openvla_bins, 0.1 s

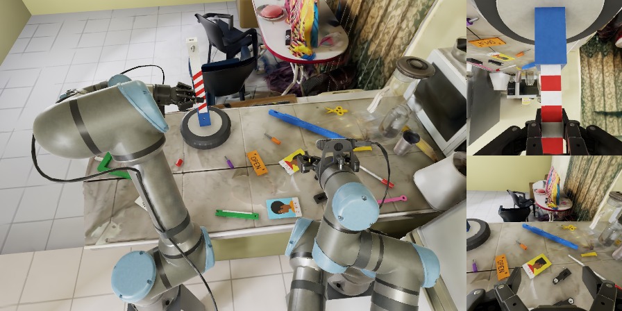R 255 -5 774, 12 -35 93, 99 -3 -14, 88. L -126 -226 1049, 96 0 29, -17 -81 56, 28. Camera 945, -3 -56 -83

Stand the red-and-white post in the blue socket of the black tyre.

128 128 128 128 128 128 255 128 128 129 128 128 128 1
